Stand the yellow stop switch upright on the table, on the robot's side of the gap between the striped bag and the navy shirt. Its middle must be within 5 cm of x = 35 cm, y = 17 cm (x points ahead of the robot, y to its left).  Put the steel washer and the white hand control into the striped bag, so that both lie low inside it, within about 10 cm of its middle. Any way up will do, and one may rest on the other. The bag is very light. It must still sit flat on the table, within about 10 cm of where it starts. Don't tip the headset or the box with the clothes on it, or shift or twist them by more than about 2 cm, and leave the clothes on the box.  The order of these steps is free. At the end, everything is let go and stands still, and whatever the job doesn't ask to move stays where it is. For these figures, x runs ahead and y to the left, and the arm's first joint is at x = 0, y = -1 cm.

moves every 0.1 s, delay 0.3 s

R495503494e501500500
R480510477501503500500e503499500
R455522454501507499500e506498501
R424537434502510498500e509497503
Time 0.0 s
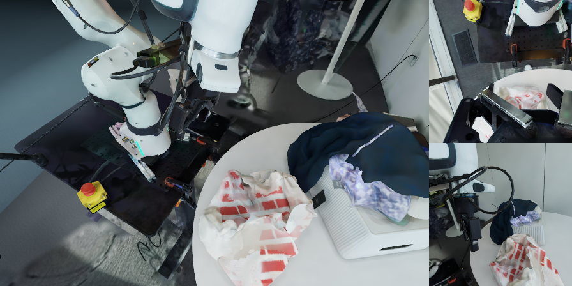C549 R482596346472596498553517583088e406506417

R394552430504511497500e511497505
R417543453503508498500e508498504
R405550468503507497500e507499506
R394557484503507497500e507500508
R376568500503508495500e507501512
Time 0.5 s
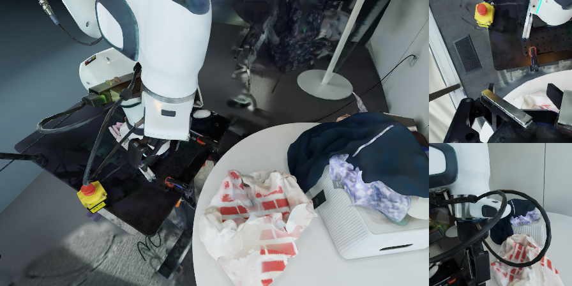C549 R460605328474596504562514577088e408506417

R409553508503505495500e505502511
R419552525502504493500e505503513
R431550535501503493500e505503514
R435552543500503492500e506503516
R449546544499503492500e507503516
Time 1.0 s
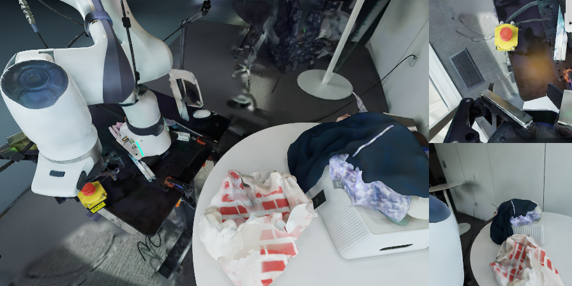C549 R420625323479597512572507569088e411505420

R469533534499501493500e506503513
R487518519498500496500e503502509
R497508507498498498500
R500504501
R500503500
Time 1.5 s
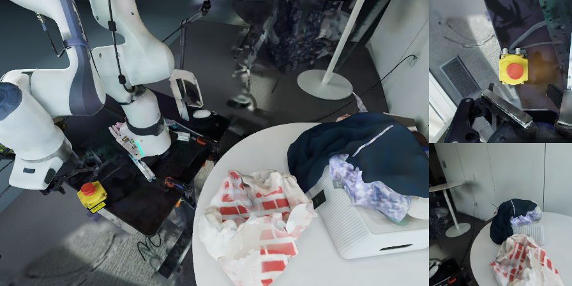C549 R399641337487598515576500565088e413506424

R500502500
R500502501
R500502501
R500502501
R499501501
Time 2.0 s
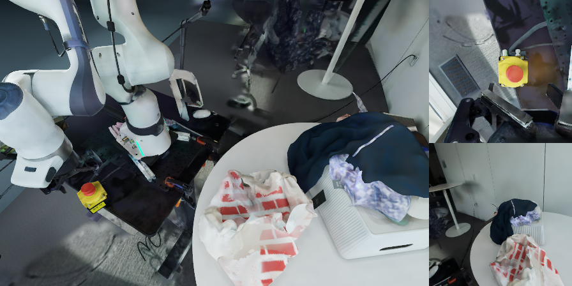C549 R398642338488598514575500566088e413506424

hold
hold
hold
hold
hold
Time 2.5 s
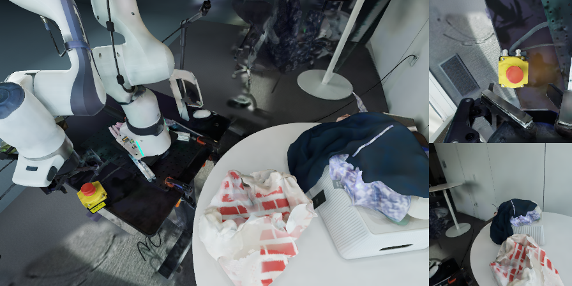C549 R398643339488598513575500566088e413506424

R501509500
R501520500
R500531502
R498538503502499501500
R496541504503499502500
R493542504504500503500
R490541505505501504500
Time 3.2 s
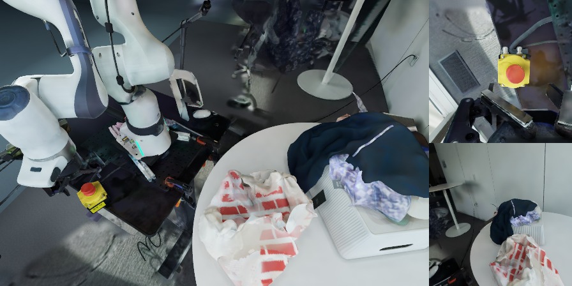C549 R399648338491599510574501567088e414505419

R487540506505501505500
R485534505505500506500
R482529505505499507500
R483519505504499507500
R487513506504499505500
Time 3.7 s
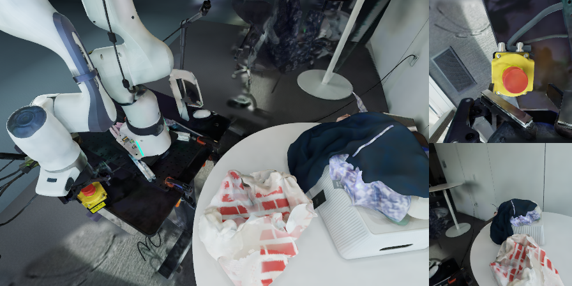C549 R401661339494599509575498567088e418500392

R492509507504500503460
R496507509505500502460
R498506511505501501460
R504508517506501501460
R505509519506501500460
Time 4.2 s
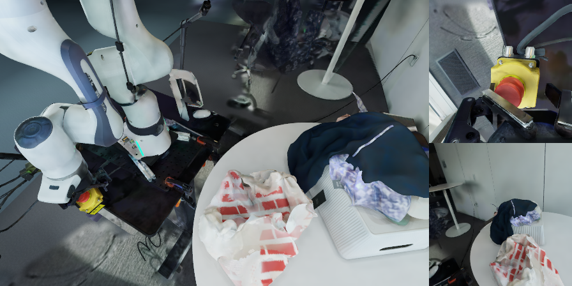C549 R396666337489599508574503568079e428501372

R505509519506501500460
R505498518506501500460
R505497518506501500490e491496520
R506498517506502500490e490496519
R507500515506503500460e492497515
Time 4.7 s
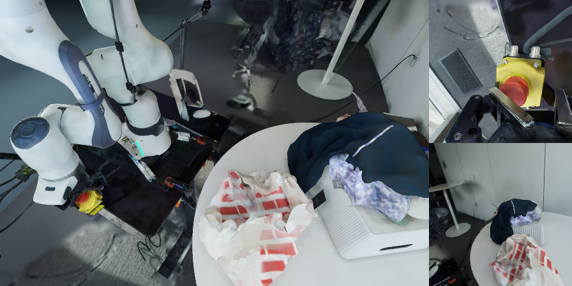C549 R395665336488599507573504568071e427501372

R507502514506503500460e496499508
R506491512506503500460
R509474506506502500460
R512457499506503500490
R516443488502504499460
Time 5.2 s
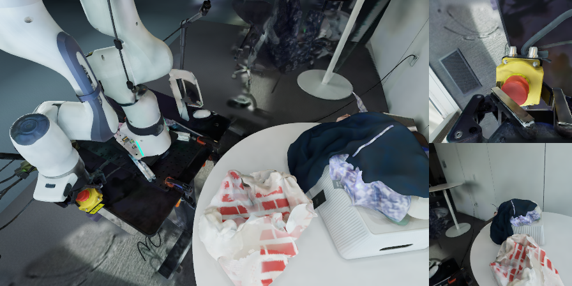C549 R395664337488599507573504569067e424500379

R516432474498504498460e458525621
R515427469497504499460e466529602
R518428472498504499460
R500500500500500500470
R500500500500500500481
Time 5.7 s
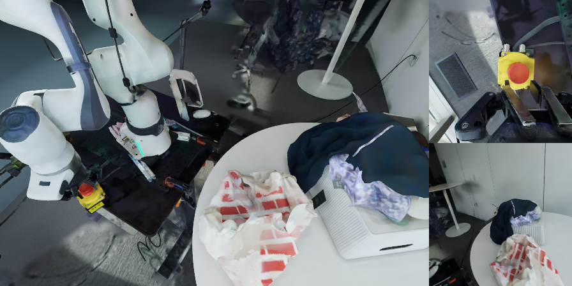C549 R398653337487598515572499570040e414501404

R498510507502500501491
R500502501
R500500498
R500500498e506495490
R500501499504500504540
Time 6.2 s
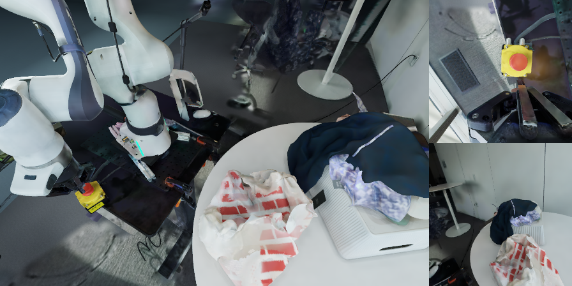C549 R400643333489599512572500569000e408506419

R500502501506499506540e504492478
R500505505510499509540e507489465
R500506507513500512540
R495514509512501513540
R490522509511501512540
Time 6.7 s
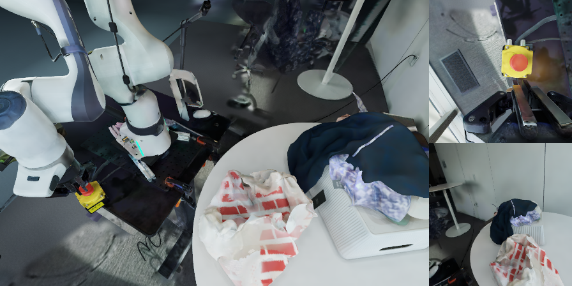C549 R400644333487598512571501571013e409506418

R485531509508501509540
R483535507505502507535
R483529504503502506525
R483526504502502506515
R485522502502501506506
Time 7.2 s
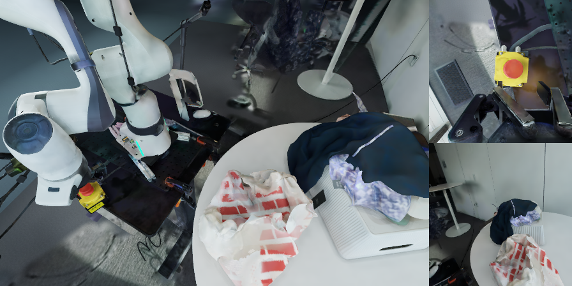C549 R401651337479595523569498572067e414501402

R487520501501501505500
R489518501501502504500
R491514501502502503500
R493512501502501503500
R493510501502501503500
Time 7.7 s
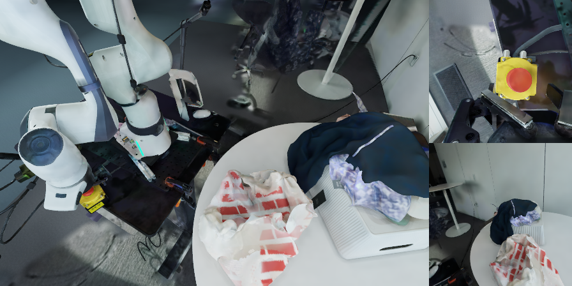C549 R397660339477594523570499572088e423499383

R494510500
R495510500
R496509499
R497506499
R497504499
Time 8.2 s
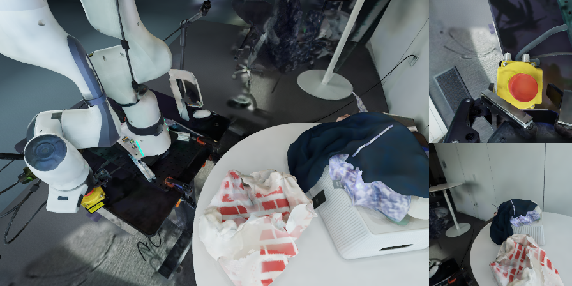C549 R395665341476594524571500571088e430501372

R497502498500500501460
R498502497500500500460
R498501497500500500460
R499501498501501500460
R498501499501501500460
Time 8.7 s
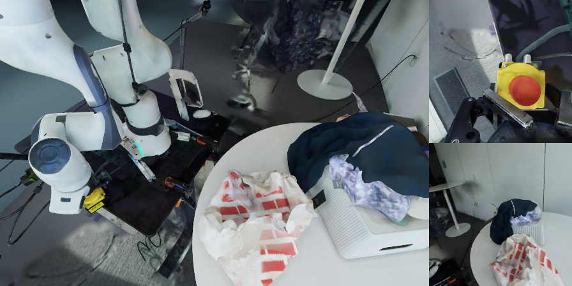C549 R394666341474593525570500571079e433502367

R498501499501501501460
R498501499500500501460
R498501499
R498501499
R498501499
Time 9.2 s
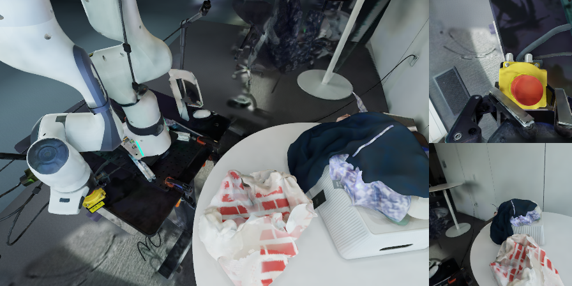C549 R394666341475594525570500571071e433502368

R498501499
R498501499
R498501499
R498501499
R499490497
R499479496
R502461490
R509446482
R517436473497504498490
R522431467495504497490
R522428466495504498490
R520428470496504499490
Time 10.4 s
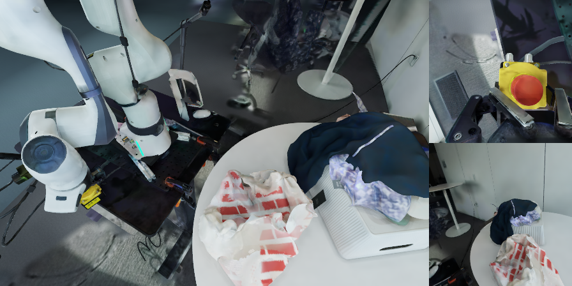C549 R393659341472592528568499573071e424500382

R519432475498504499490
R517436479499503500490
R511454487
R507470494
R504483499
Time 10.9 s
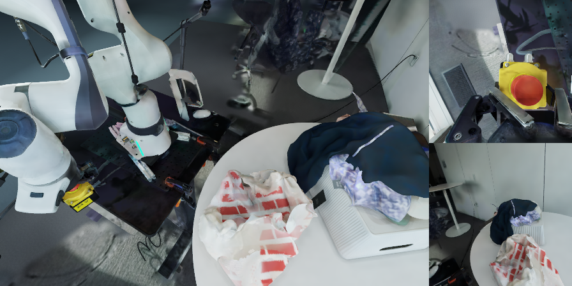C549 R401636329474593524569500572071e409503408

R503489501
R502490501
R502490501
R502491500
R502493499
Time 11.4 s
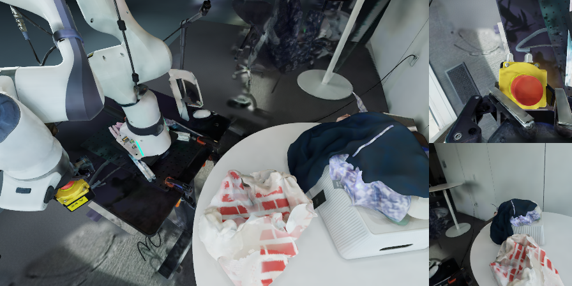C549 R402629326474594524570501571071e407505413

R502496499
hold
hold
hold
hold
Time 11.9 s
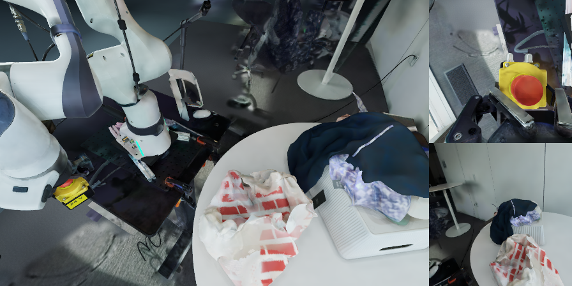C549 R403627326474593525570500571071e406505413

R504501497500498500490e501499498
R516500488499490500490e501498492
R536498476498479500490e503495483
R562497464497465500490e507492473
R589498457497453499490e512489464
R615500460497441499490e520487457
R637504472498432500490e529485453
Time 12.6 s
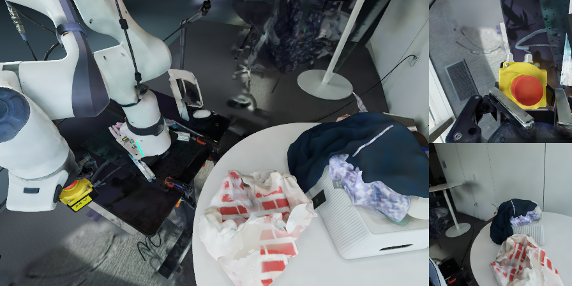C549 R409626323471593521562501579071e406505411

R601507485499450501490e527488465
R611510501500446501490e532488466
R626512519501437501490e537489470
R598510518501450500490e530492478
R613512541501443501490e535492480
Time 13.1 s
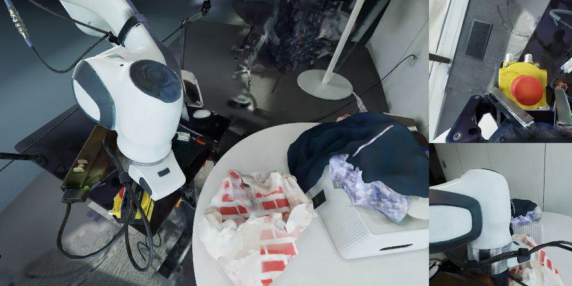C549 R448622312466594496502505600071e409502400

R621515565502435502490e540492483
R592514554502449501490e532494488
R594517578502445502490e536494492
R589519595503440503490e537495496
R565517575503454502490e529496498
